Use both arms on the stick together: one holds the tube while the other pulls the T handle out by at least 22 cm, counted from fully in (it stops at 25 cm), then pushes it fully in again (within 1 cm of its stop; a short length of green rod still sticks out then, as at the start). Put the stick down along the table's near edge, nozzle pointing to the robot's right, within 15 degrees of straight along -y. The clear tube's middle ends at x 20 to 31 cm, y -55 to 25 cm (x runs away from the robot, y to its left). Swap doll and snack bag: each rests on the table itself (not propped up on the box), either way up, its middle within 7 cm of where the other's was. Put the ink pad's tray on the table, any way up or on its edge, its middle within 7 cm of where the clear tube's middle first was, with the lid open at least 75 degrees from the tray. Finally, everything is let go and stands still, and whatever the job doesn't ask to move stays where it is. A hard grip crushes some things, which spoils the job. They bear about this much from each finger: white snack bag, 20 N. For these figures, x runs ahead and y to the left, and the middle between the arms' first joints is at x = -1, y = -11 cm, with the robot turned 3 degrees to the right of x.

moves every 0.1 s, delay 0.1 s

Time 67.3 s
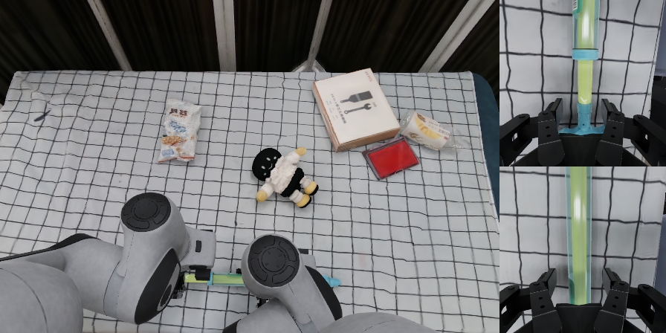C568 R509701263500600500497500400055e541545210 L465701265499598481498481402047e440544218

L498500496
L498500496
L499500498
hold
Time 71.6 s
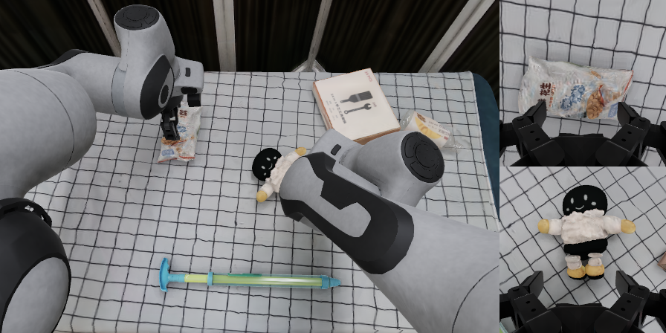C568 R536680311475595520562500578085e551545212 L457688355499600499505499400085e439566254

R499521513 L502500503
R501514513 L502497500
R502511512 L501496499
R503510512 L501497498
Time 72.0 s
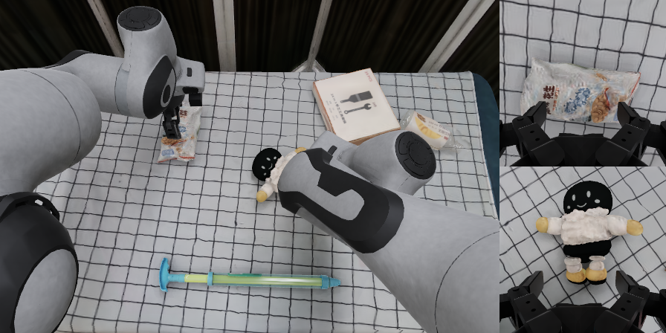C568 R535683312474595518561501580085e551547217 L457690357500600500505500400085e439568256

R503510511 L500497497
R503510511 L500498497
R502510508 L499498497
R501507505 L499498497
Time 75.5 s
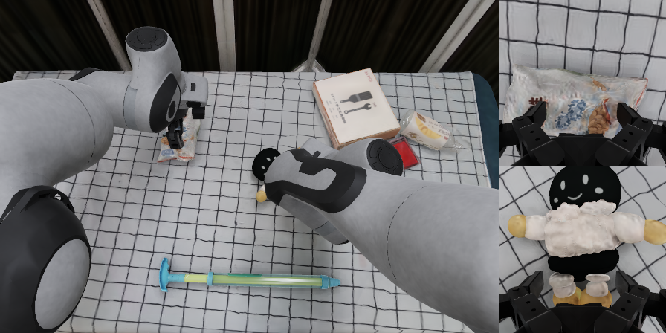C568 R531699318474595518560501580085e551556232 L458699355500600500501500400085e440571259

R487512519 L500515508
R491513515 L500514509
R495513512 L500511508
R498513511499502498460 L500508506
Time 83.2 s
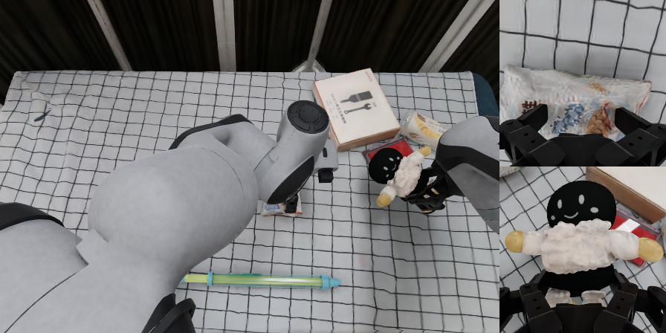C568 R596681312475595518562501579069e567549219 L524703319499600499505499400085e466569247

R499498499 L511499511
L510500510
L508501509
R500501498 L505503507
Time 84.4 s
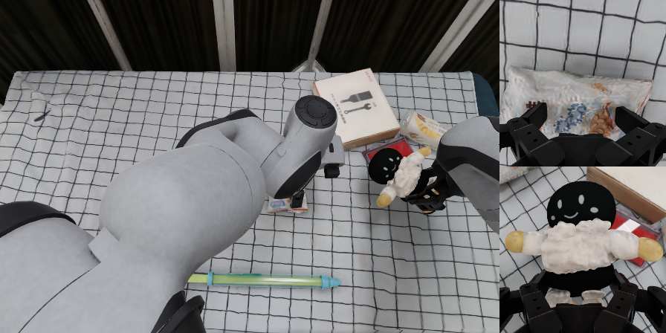C568 R596680312475595518562501579069e567549219 L528702322499600500504500400085e468571247

L498502500
L498502500
L498502500
L498502500
L498502500
L498495500
L498487500
L497469499
L496450498
R494499502 L485438494
R488497504 L475432488
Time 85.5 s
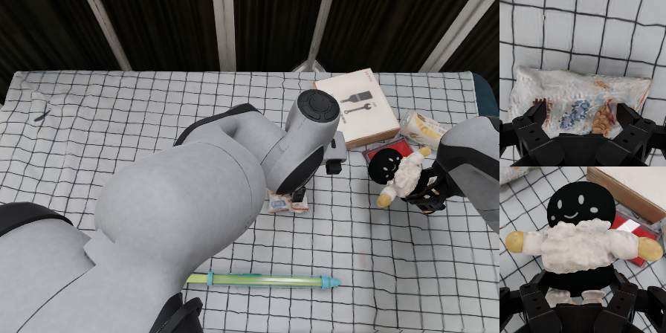C568 R596680312475595518562501579069e567549218 L528697323499600500505500400085e466568246

R469495510 L451440478
R452494516 L430452468499502498500
R428495523 L410467458499503498500
R412497528 L399475452499504498500
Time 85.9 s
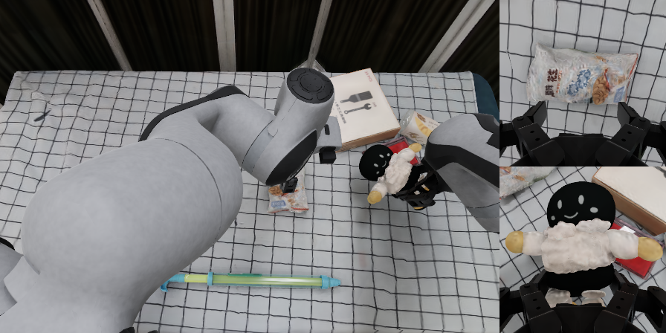C568 R585679315474595519561501579069e564548218 L515684322497600500505501400085e459559239

R406500529 L397480449499504497500
R408501528 L398481447500504497500
R414503527 L401481447500504496500
R419505529 L403481447501504496500
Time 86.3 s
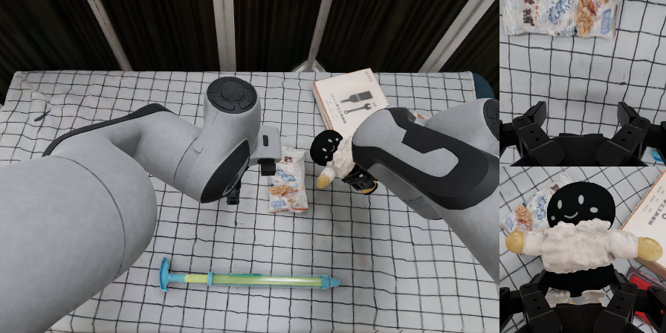C568 R555677323474595519561501579069e558548219 L485683313496600499503499400085e447549229

R420507532 L405481448501504496500
R419509537499500498490 L406481448502504496500
R417511540 L411483449502504496500
R415513542 L415484450502504496500
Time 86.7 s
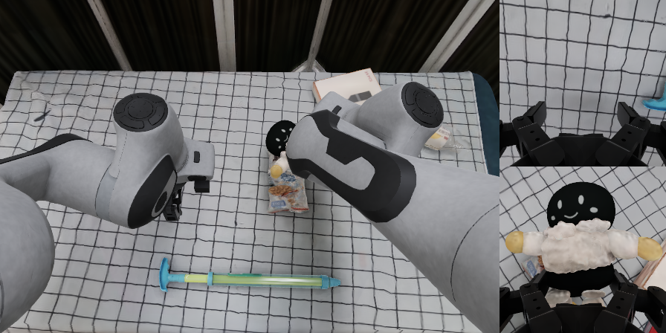C568 R530675329474595519561501579069e551550222 L456680304497600498501498400085e437543218

R411514544 L422486452502504496500
R408515546 L428487455503505497500
R408515546 L445489462503505498500
R409515545 L461490467503505498500
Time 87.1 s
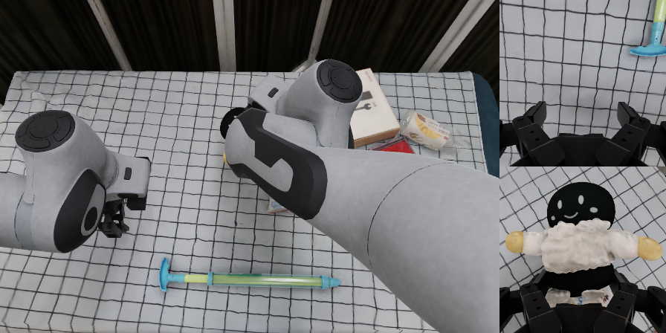C568 R503675338474595519561501579069e543556230 L432678295498600497500497400085e430541208

R411515543 L481492475503504498500
R413515542 L494494480503504499500
R420519541 L501495483503504499500
R426524540 L502496484502504499500
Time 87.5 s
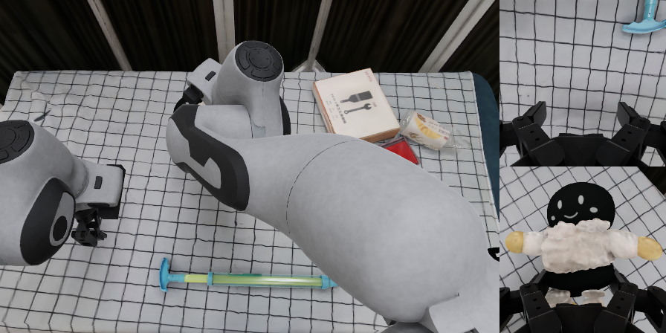C568 R479675345473594519561502580069e535564237 L427677293499600498500498400085e428540204

R444538534500500497490 L502496484502504499500
R459551529500500497490 L502496484502504499500
R478563522500501496490 L502495485502503499500
R490568518500501496490 L501495487502502499500
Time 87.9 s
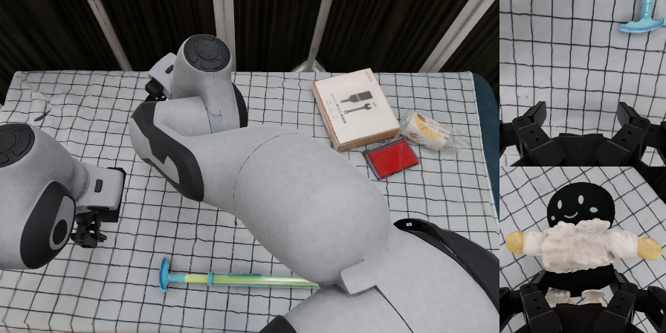C568 R461684352472595517560503580069e526577245 L427677291499600498497498400085e427540202

R496558515501501497490 L500495492
R496547513502501497490 L499496496
R496531511502501497490 L499498500
R496519510502500498490
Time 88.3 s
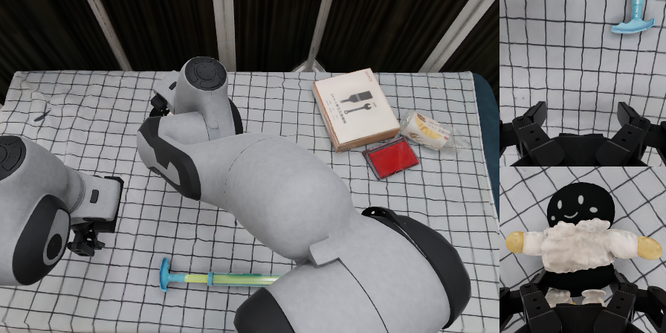C568 R461697353473595517561503579069e524585249 L427676289500600500496500400085e427540198

R496513508501500498516 L500502503
R496513507501500497516 L500502503
R496513507501500497516 L500502502
R497514506501500497511 L500502503
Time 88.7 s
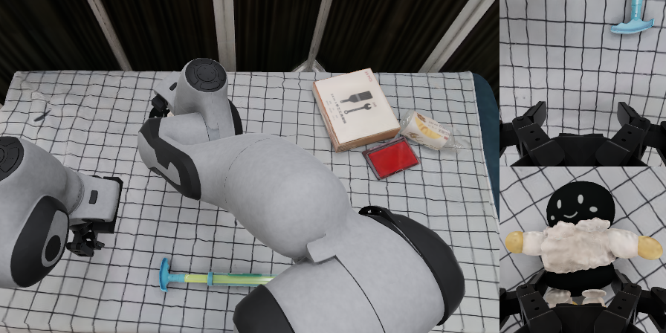C568 R461697354473595518561502579084e524586250 L427675288500600501496501400085e427539197

R497514506 L500502502
R497513505 L500502503
R497510504 L500502502
R498505503 L500502503
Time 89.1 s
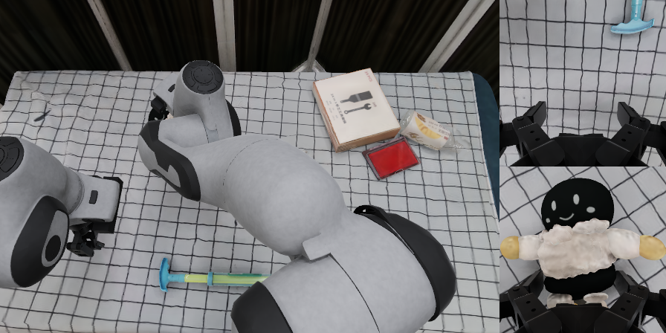C568 R460700355475595518561501580084e523588250 L427675288500600501496501400085e427539197

L500502503
R501497500 L500502503
R502496499 L500502502
R502497498
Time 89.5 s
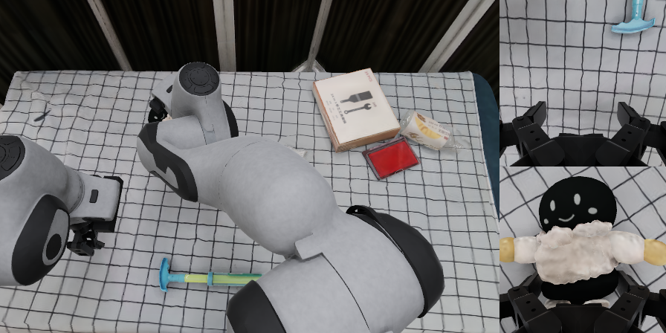C568 R459701356476595519561500579084e522590251 L427676289500600500496500400085e427540198

R502498497
R502498497
R502498497
R502498497
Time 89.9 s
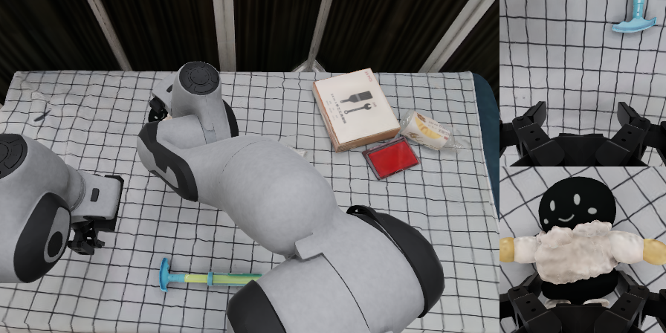C568 R459701356476595519561500579084e522590251 L427676289499600500496500400085e427540199

R501498497
R501498497
R501498498
R501498498
R502499498
R502500498
R502500498
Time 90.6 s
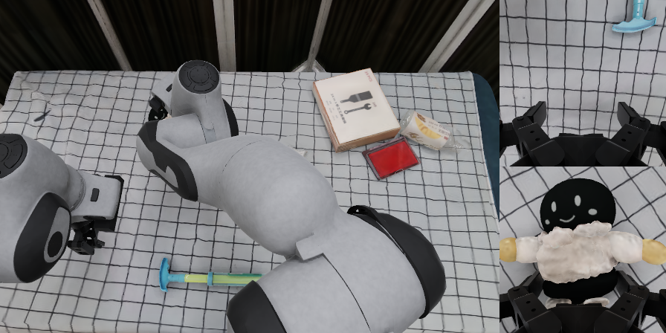C568 R459701356476595518561500579084e522590251 L427676289499600500496500400085e427540199

R501500499
R501500499
hold
hold
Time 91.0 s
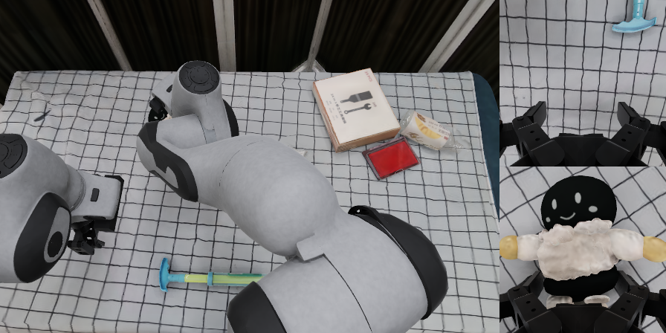C568 R460701355476595518561500579084e522589250 L427676289499600500496500400085e427540199

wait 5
R502498499
R506496496
R510487493
R514478489
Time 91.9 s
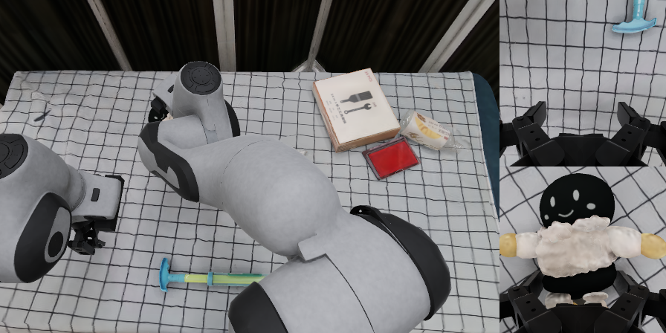C568 R461700355476595518561500579084e523587250 L427676289499600500496500400085e427540199

R515461487
R516447485
R524445478500499501495
R533448470499498501495
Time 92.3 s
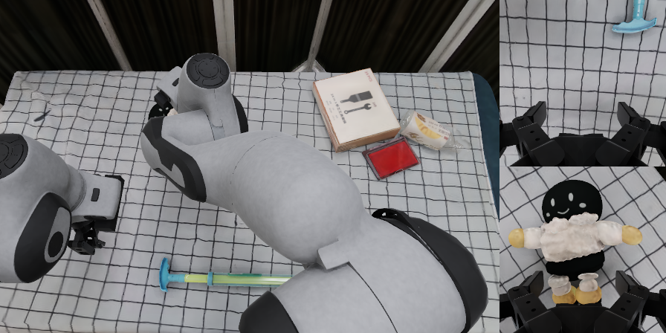C568 R466688353476595521562499578084e527578246 L427676289499600500496500400085e427540199

R552466457498498500486
R567481447498497500491
R576493442498497500483
R577498441499498501491
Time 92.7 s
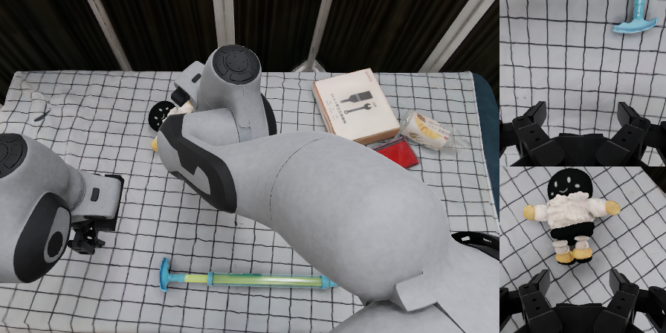C568 R480679344477595519562499578070e535565238 L427676289499600500496500400085e427540199

R577499440499499502481
R577497440500499502489
R576495443500505501479
R576494447500512500489
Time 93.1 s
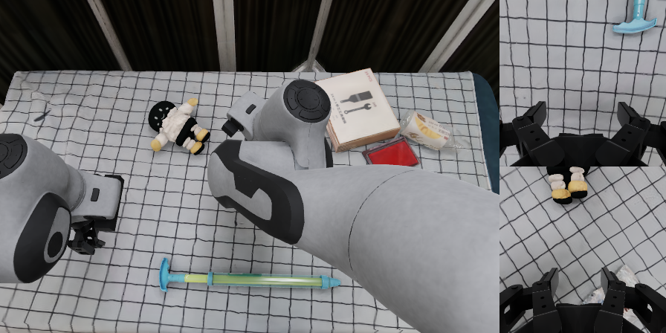C568 R508680326477596518563500578050e546553226 L427676289499600500496500400085e427540199

R572493454498525499478
R568493461497534499488
R563493472496543498478
R560493482496547498489
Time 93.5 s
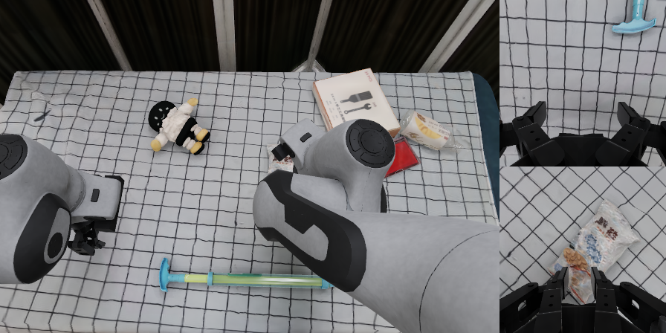C568 R529680313484597519580501560028e551547216 L427676289499600500496500400085e427540199

R559494494495550498479
R558494502495552499489
R560496513493554500484
R561496521492555501494
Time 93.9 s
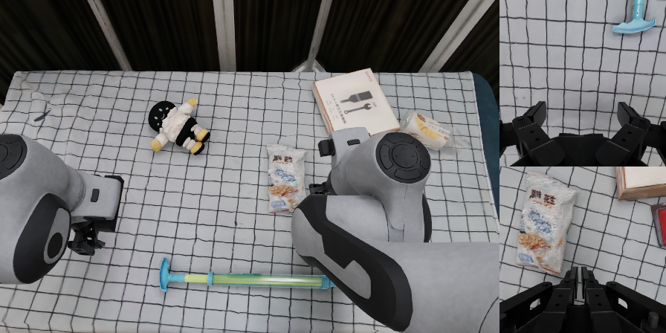C568 R551680308499598518600500503006e554544210 L427676289499600500496500400085e427540199

R562496533492553502494
R563497543493551503500
R568503553493551503500
R574508559492552504500
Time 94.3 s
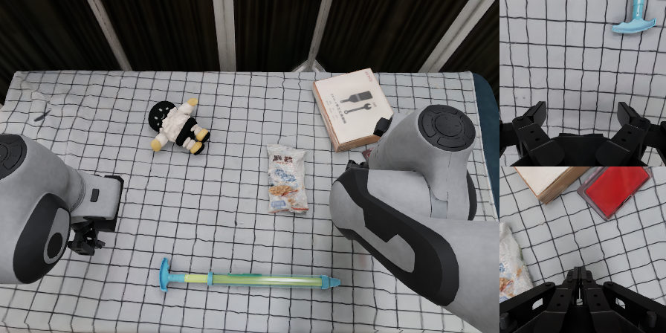C568 R571676313505599510587501450002e557546214 L427676289499600500496500400085e427540199

R576514563493550506499
R575518565494548507499
R560531558495539506499
R545541551496530505499
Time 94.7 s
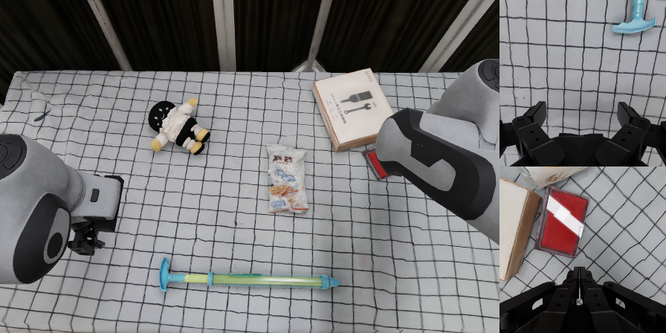C568 R594677325503600503551501414002e561553227 L427676289499600500496500400085e427540199

R523550539497518504499
R508553529498510503499
R499544522499505503499
R497534520501502502499
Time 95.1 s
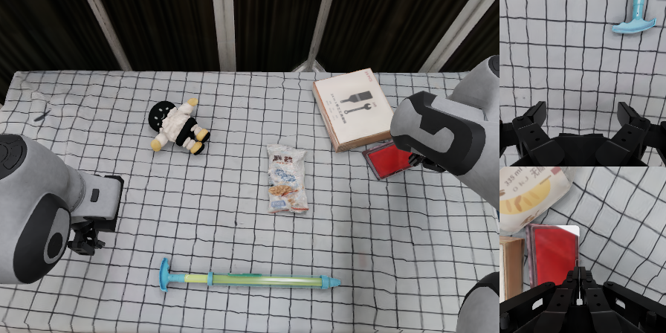C568 R601689330502600499539498408002e564562238 L427676289499600500496500400085e427540199

R497519519502501502499
R497509519502501502499
R497504518502501503499
R497502518503501503499
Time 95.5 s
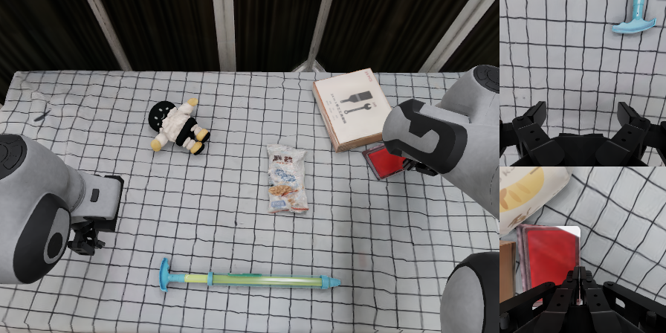C568 R601695330502600498538497408002e564565242 L427676289499600500496500400085e427540199

R497503517502501503499
R497504516502501503499
R498505514
R499505510
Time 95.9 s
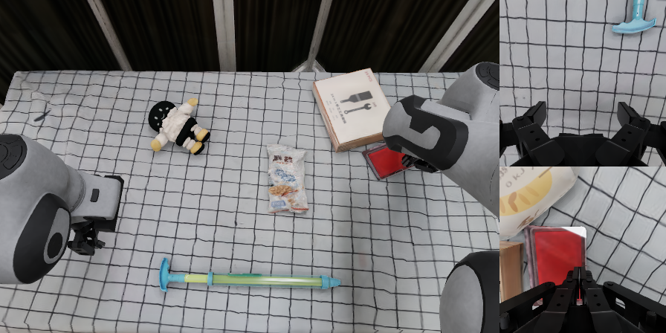C568 R600695333501600500536499407002e564566242 L427676289499600500496500400085e427540199

R500504505
R501502502
hold
R500497498
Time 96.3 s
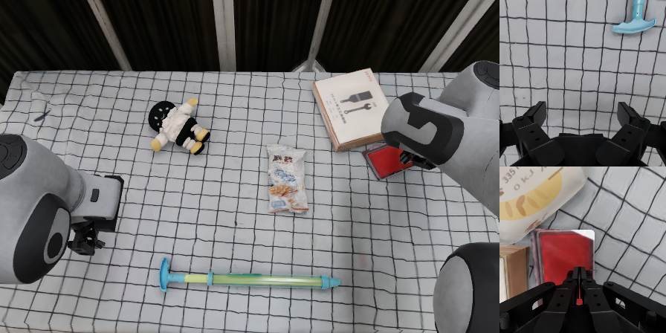C568 R601697335500600500537500407002e565568244 L427676289499600500496500400085e427540199

R499497498
R499497497
R499498497
R499498497
R499498498
R499498498
R499498498
R497499499
R495501500
R492505503
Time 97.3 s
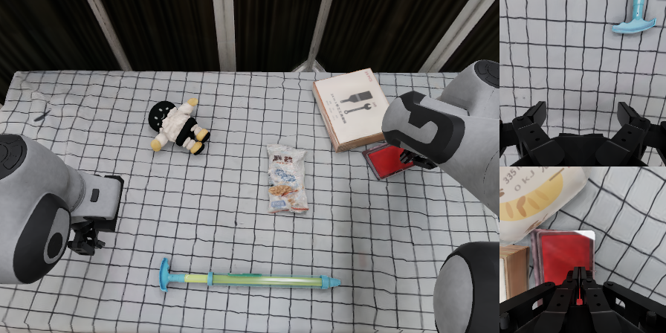C568 R600697335500600500537500407002e565568244 L427676289499600500496500400085e427540199

R490509505
R492513505
R495516504
R499519504
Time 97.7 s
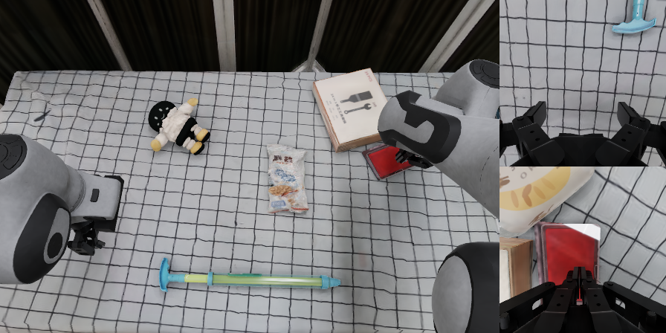C568 R597697336498600500538500408002e565569244 L427676289499600500496500400085e427540199

R501519504
R502517504
R503515505
R505512501
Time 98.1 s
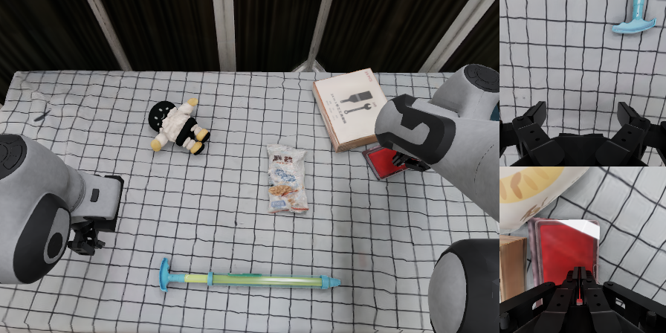C568 R597700335498600498538499408002e565570245 L427676289500600500496500400085e427540199

R507509497
R509508491
R511507485
R512506481
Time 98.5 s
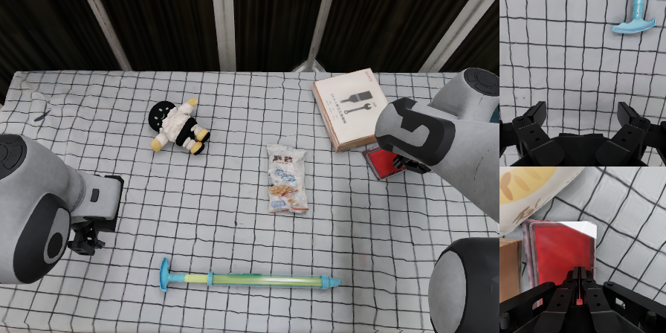C568 R598702334498600499537499407002e565570245 L427676289500600500496500400085e427540199

R512505476
R511503474
R510500475
R506496480501499499514
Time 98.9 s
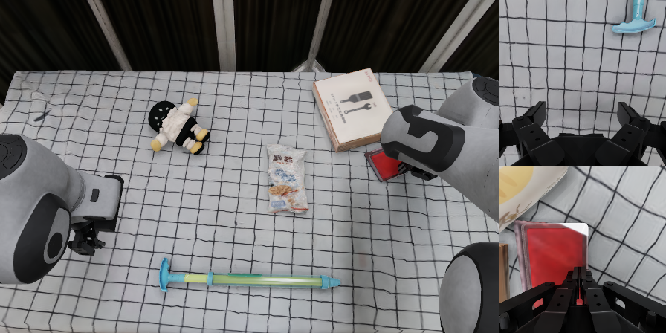C568 R601702329498600499537500407002e566568243 L427676289500600500496500400085e427540199

R504492486
R500492491503500499519
R497493493505500499508
R495497494506500500526
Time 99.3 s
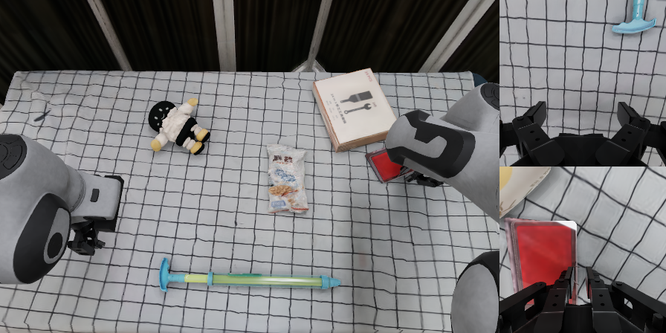C568 R602700326498600500538501407021e566565241 L427676289500600500496500400085e427540199

R493500493507500501521
R492502493507500501538
R493502493507500501527
R493501493507500501537
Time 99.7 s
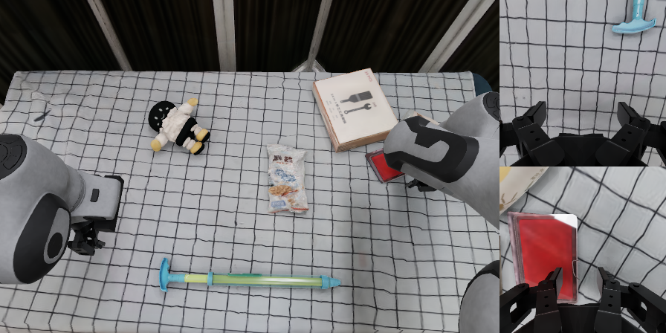C568 R599700325496600506538507408050e567564239 L427676289500600500496500400085e427540199

R493500494507500502528
R495499494506500501524
R496498495505500500512
R498498496503500500507
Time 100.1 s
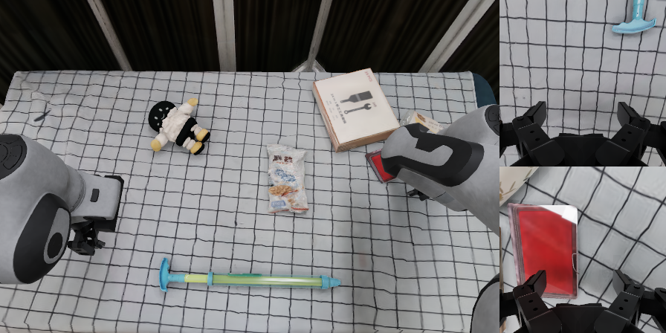C568 R598701324494599511537512408085e568563238 L427676289500600500496500400085e427540199

R499498497
R500498498
R500498498
R500499498
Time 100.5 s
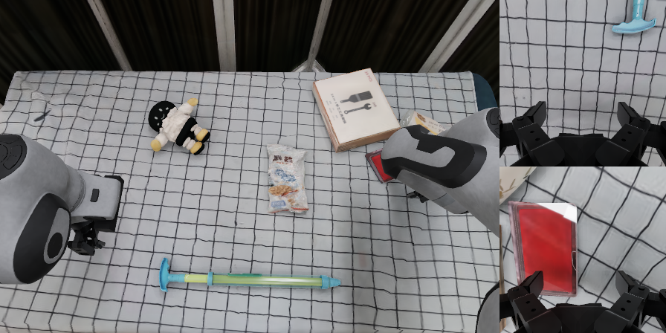C568 R597701324494599511538513408085e568562237 L427676289500600500496500400085e427540199

R500499498
R500499498
hold
hold
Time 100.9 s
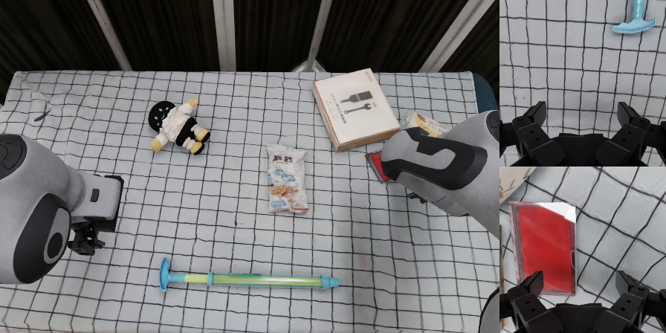C568 R597701323494599512537514408085e568562237 L427676289500600500496500400085e427540199

hold
hold
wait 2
R501501503500500499493
R501500505499500499493
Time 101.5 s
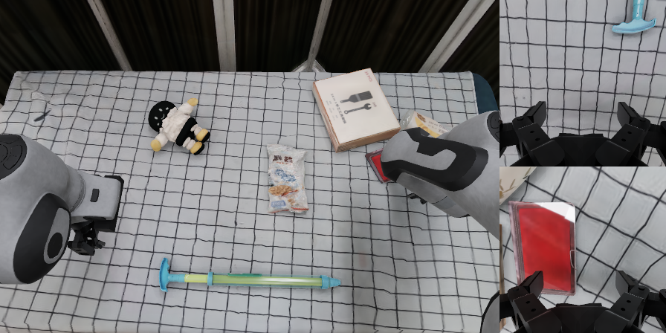C568 R597700323494599513537514408084e568561237 L427676289500600500496500400085e427540199

R501500509498500499478
R502500514496500498484
R502500519494500497467
R503501523493501497481
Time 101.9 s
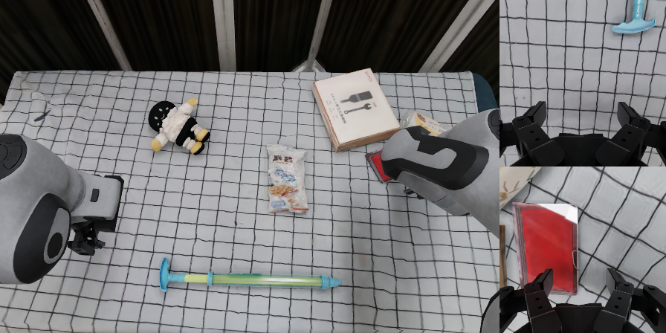C568 R597699325494599512538514409061e568562237 L427676289500600500496500400085e427540199

R505503525492501496464
R507507526491501495478
R509510525491501494466
R510511525491502494480
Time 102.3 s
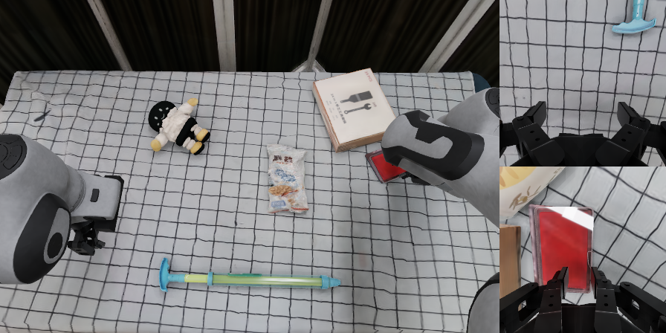C568 R596697329494600508538510408026e567563239 L427676289500600500496500400085e427540199

R510513522492502494476
R510514519493501494490
R509516514494501494493
R509517509495501495500
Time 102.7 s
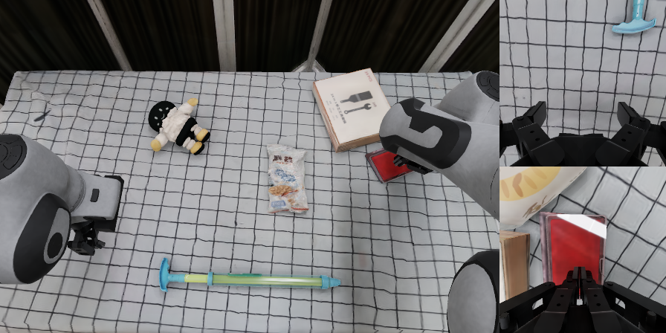C568 R597698334495600504538505408001e566567242 L427676289500600500496500400085e427540199

R508517506496502495500
R508515505496502495500
R508513505496502495499
R508511506497501495499
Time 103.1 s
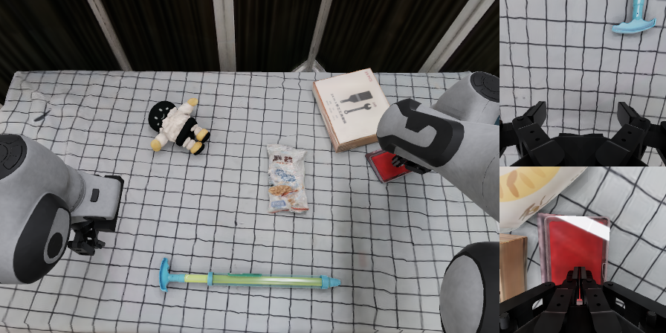C568 R597701335496600503538504408002e566569244 L427676289500600500496500400085e427540199

R507509506497501495499
R507508506497501495499
R507508506497501495499
R507508506497501495499
R507508506497501495499
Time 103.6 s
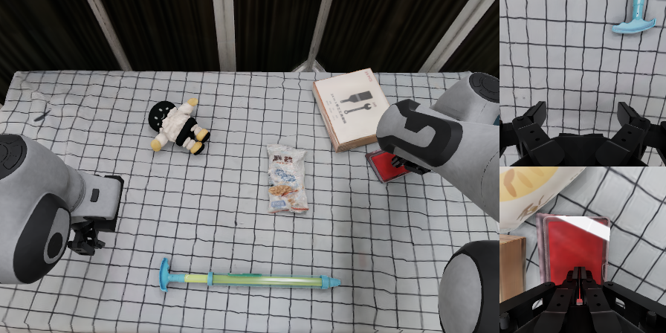C568 R597701335496600502538504408002e566569245 L427676289500600500496500400085e427540199

R506507506497501496499
R504507504498501498499
R503506502
R503506500
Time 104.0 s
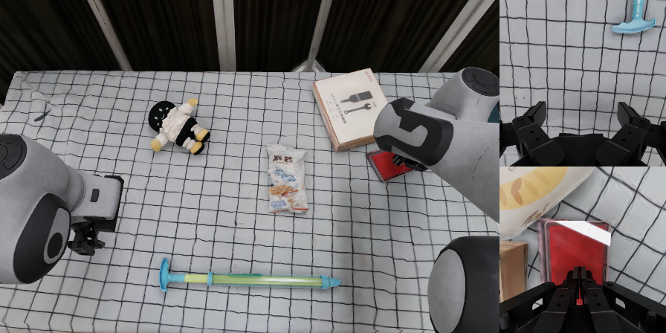C568 R598702336499600500538501407002e565571246 L427676289500600500496500400085e427540199

R502506499
R502506499
R502506498
R502506498
R502506498
R502506498
R502506498
R502506498
R503506497
R503506495
R505506491
R507506486
R509506482
R511506477
R512506473
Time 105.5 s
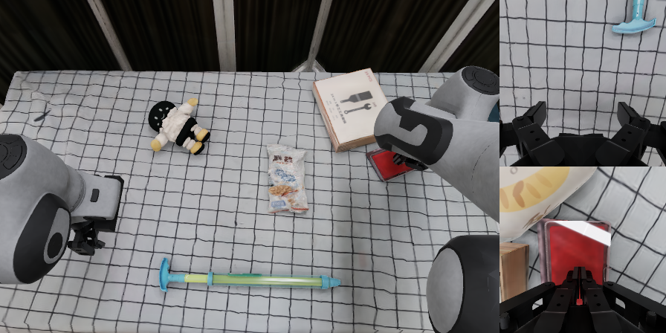C568 R599702336500600500537500407002e565571246 L427676289500600500496500400085e427540199

R512506469
R512506465
R511506463
R509506464
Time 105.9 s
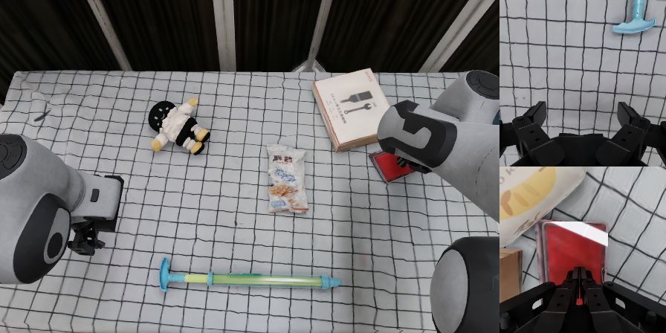C568 R601702334501600501536501407002e566570245 L427676289500600500496500400085e427540199

R507506466
R505506470
R503506473498498501499
R502506475498497501499
